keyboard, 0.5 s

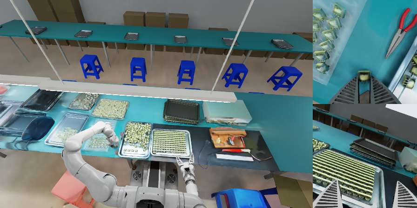R 265 1104 439, 3 36 93, 95 -30 8, 119. L -364 1246 567, 0 100 0, 91 0 40, 23. Camera 1260, 2 74 68, 100 -3 0

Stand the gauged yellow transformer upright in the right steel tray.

R> x1 L> d5 r35 i1 e3 l1 x6
